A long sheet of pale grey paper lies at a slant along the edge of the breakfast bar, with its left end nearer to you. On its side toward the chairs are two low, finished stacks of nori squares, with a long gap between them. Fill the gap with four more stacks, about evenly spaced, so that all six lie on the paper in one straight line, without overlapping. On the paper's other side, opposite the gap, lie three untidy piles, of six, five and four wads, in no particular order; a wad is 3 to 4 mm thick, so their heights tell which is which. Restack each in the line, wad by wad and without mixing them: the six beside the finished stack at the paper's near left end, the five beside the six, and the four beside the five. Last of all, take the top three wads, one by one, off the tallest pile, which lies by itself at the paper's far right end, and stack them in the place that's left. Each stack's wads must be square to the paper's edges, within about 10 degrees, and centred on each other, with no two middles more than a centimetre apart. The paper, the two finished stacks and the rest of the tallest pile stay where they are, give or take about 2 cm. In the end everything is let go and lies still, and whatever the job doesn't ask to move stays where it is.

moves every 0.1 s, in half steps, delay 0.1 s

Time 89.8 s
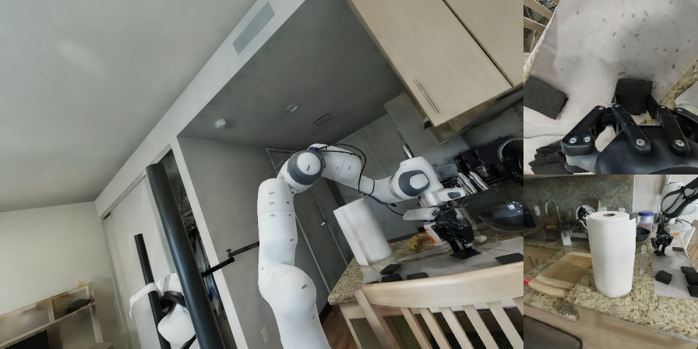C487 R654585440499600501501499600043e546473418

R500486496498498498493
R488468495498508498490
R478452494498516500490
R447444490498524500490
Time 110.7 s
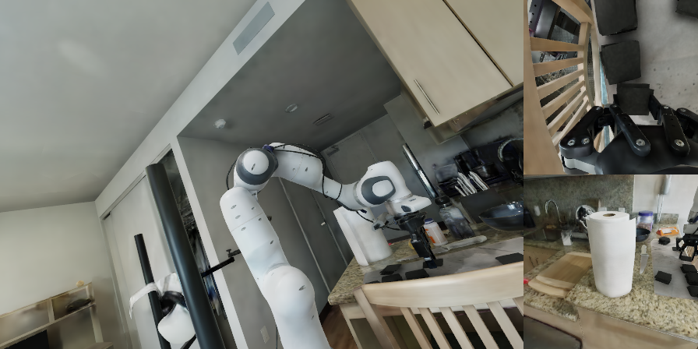C487 R618578429500600502568499574049e512460410

R518528473494480500490
R515526481496480500490
R515526483496480498490
R513526485496482498490
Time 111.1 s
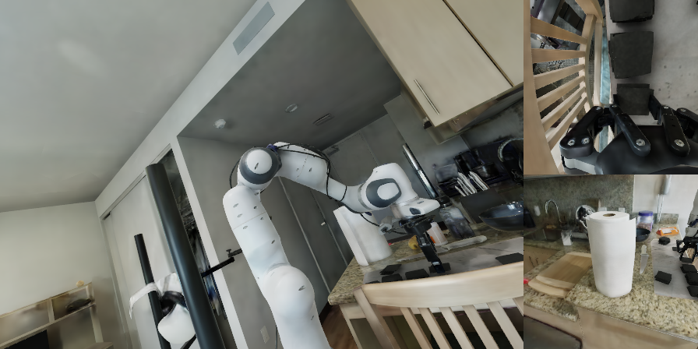C487 R619582427499600502561499579049e515461410

R511522487496486498490
R511520489496490498490
R511520489496492498490
R511516489496494500490
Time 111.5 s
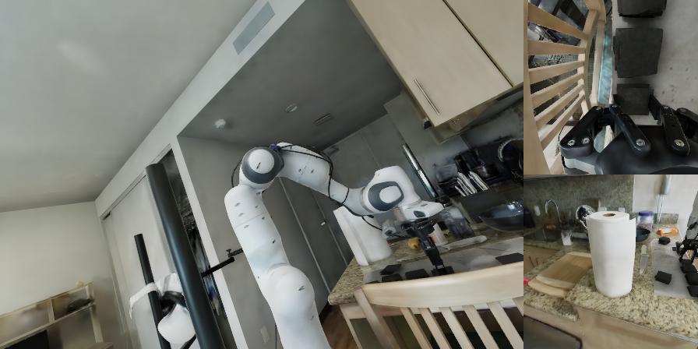C487 R619584426499600502556499583049e516461410

R511512489
R511508489
R511506491
R513504491
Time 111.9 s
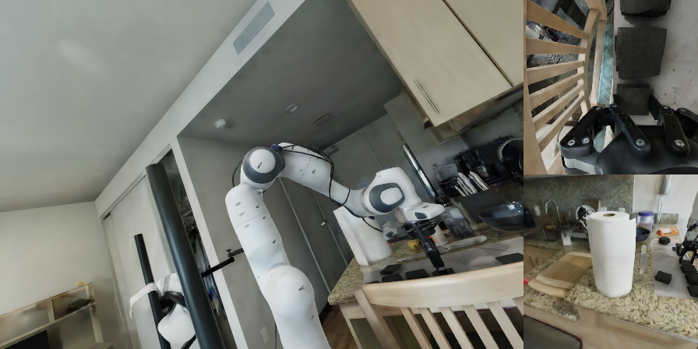C487 R619585426499600502556499583049e517461411

R511504491
R510504495
R508502501
R506500504
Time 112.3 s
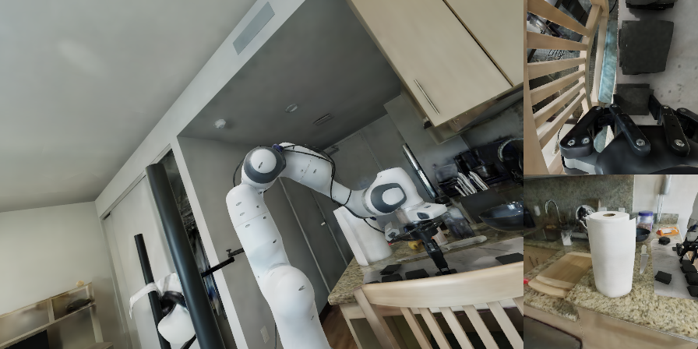C487 R620586424500600501555500584049e518461410

R502498506
R500498504
hold
hold
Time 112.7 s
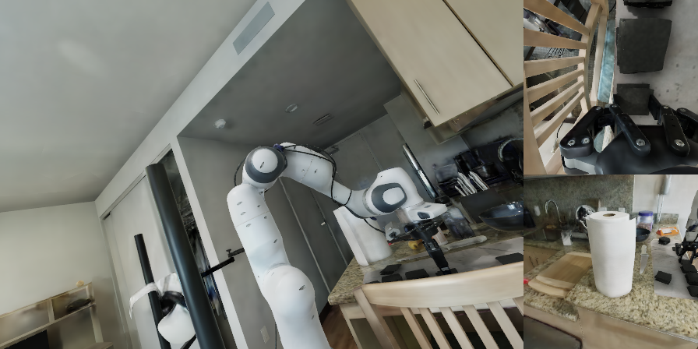C487 R621586425500600500554500584049e518461411

hold
R498500500500502500526
R498500500500502500526
R498490500500502500525
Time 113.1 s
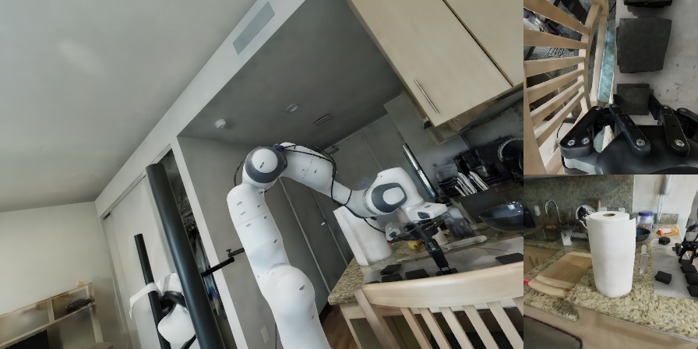C487 R621586425500600500554500584054e518461411

R498482500500502500516
R493464512500506500506
R486448523500512500500
R474446550500514500500
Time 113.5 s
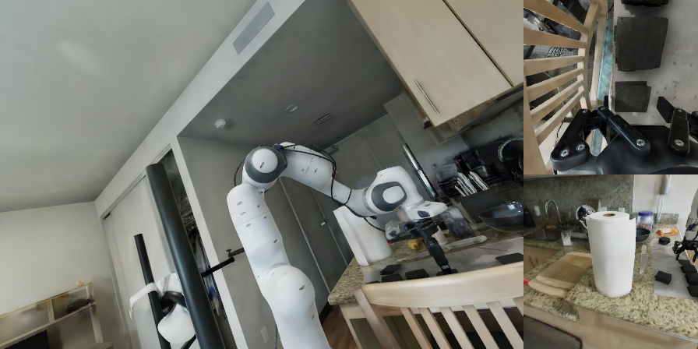C487 R622585425500600500555500583075e518461411

R465448572500514500500
R463458571500512502500
R460472579500512502500
R458482581500512502500
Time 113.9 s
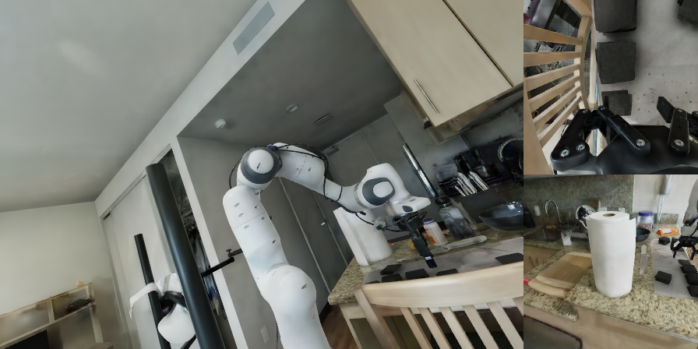C487 R619579435501600500560499580075e514461411

R457490587500514502500
R463492565500510502500
R463492565500510502500
R461492569500512502500
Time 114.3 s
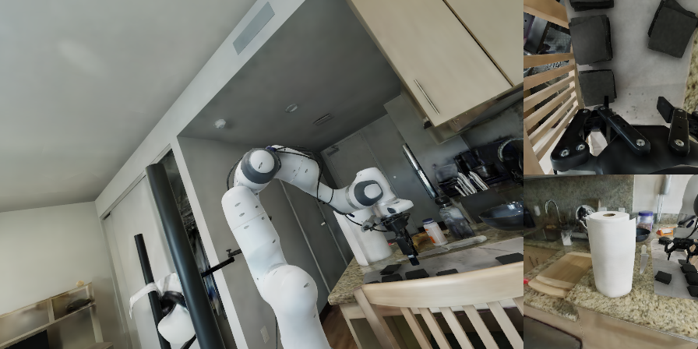C487 R616578447501600500564500577075e512460413

R458492581500512502500
R463492563502510502500
R463496567502510502500
R467498564502512502500
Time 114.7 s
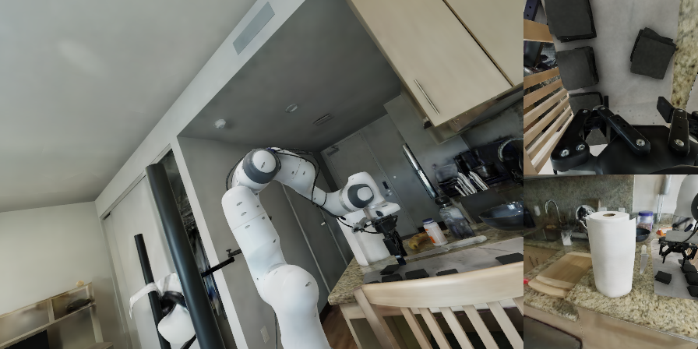C487 R612578456501600499566500575075e512460414

R467500566502514502500
R471508564502514502500
R476514556502512502500
R483518545502512502500
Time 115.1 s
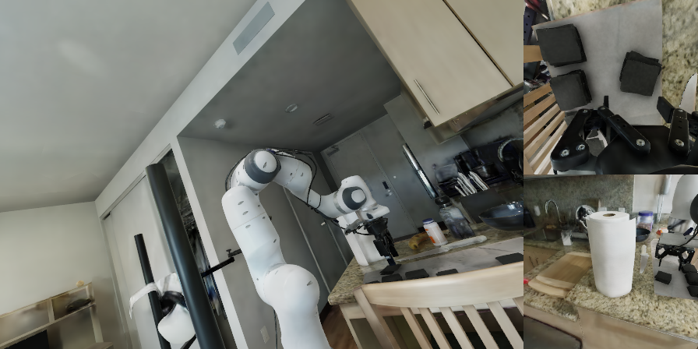C487 R608578465501600499570500571075e512461415

R489518537504510502500
R494520530504510502500
R496520522504512502500
R498522520504512500500
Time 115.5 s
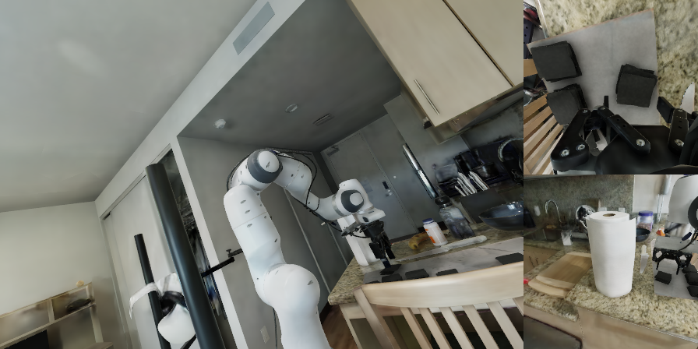C487 R606580469500600499573501569075e513461416

R499520518504512500500
R497520516502508500500
R495520514
R495514512
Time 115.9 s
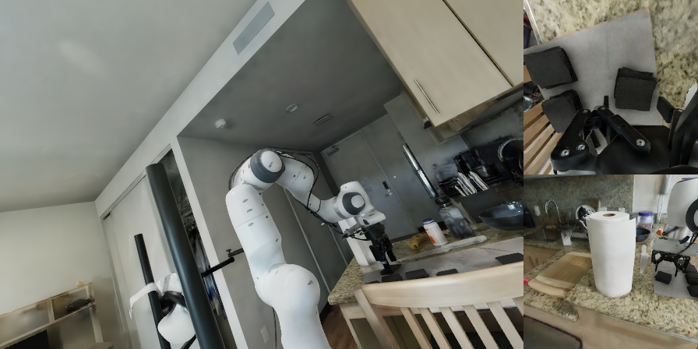C487 R606583470500600499576501565075e515461417

R497510510
R497506508
R497504508
R497504508
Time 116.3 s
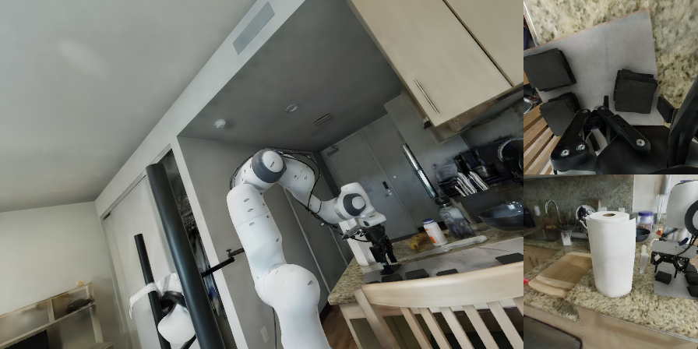C487 R606584471500600499576501565075e515461418

R497504508
R498504506
R498504504
hold
hold
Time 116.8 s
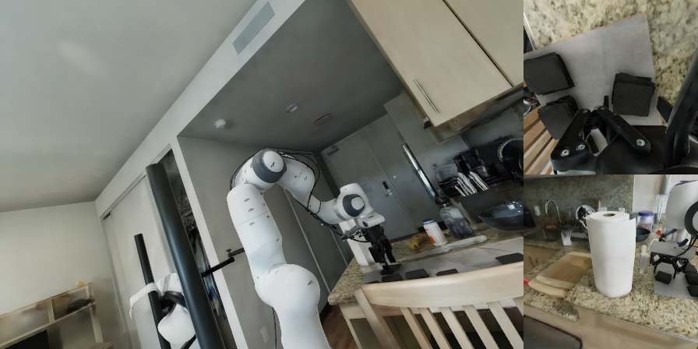C487 R606584472500600499576500564075e516461418

R500500496
R498500496
hold
hold
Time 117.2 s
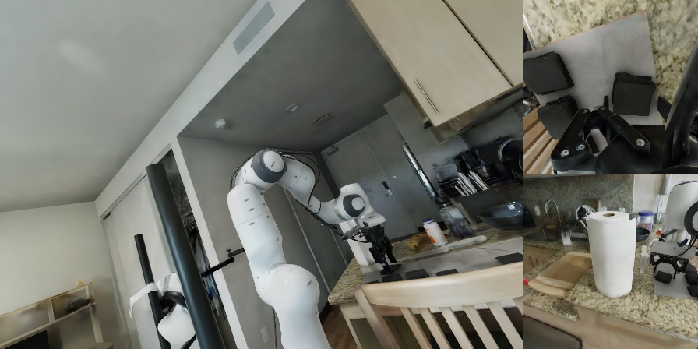C487 R606584472500600499577500564075e516461418

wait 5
R500496500502508500500
R500496500502518500500
R500498498500516500470
R500498498500512500470
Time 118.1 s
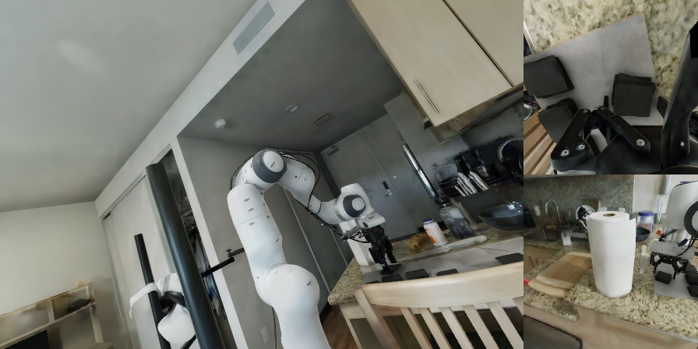C487 R606585472500600500579500561074e516461418

R500498498500506500473
R498498498500504500483
R498500498498504500492
R498500498498504500492
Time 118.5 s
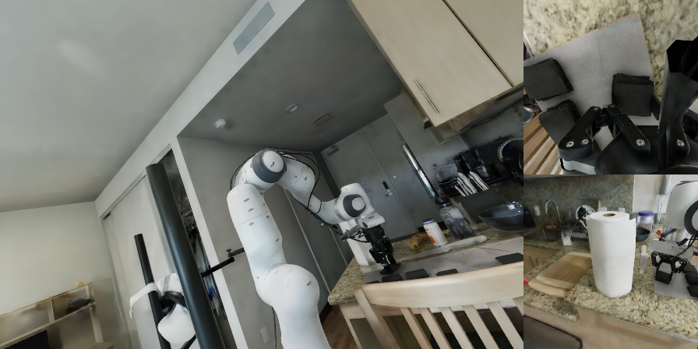C487 R606584472500600501581500559054e516461418

R498490498498502500492
R498482498
R503466486498494500490
R506452472498488500490
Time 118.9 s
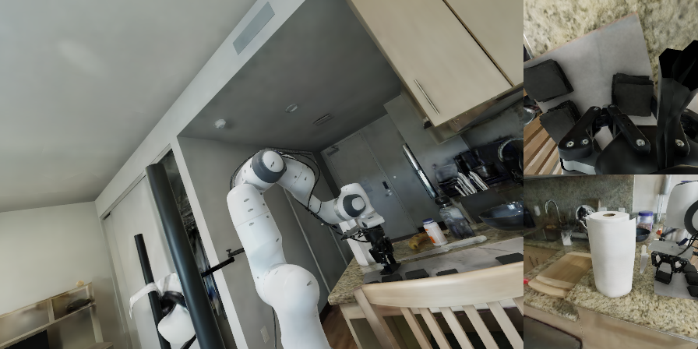C487 R606584472500600501582499558054e515461418

R514450445498482502490
R522452423498478502490
R522462425498482502490
R522476417500482502490
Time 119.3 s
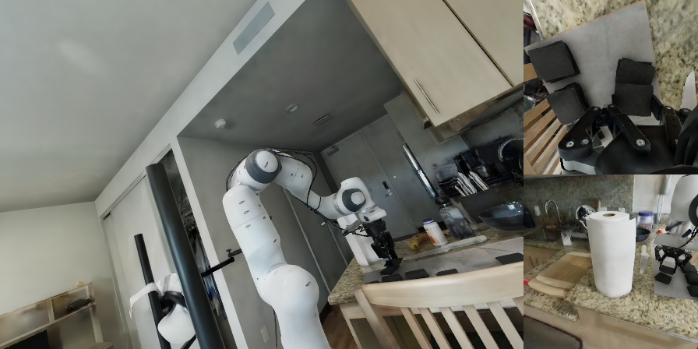C487 R608578466501600500578499562054e512461416

R522486415500482502490
R521492409500482504490
R521494405498482504490
R521494403498480504490
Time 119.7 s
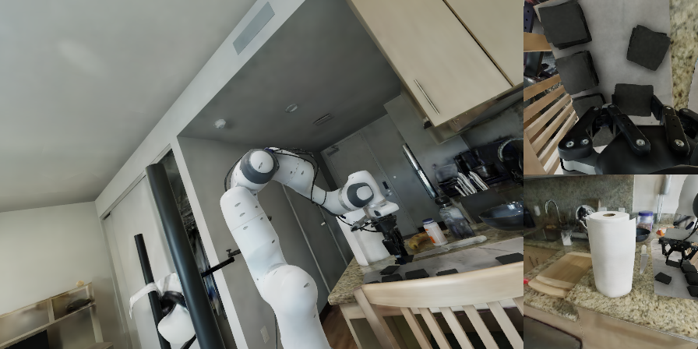C487 R613577454501600501574499567054e511460413

R521494405498480502490
R521498403498480502490
R521502403498480502490
R521504413498480502490
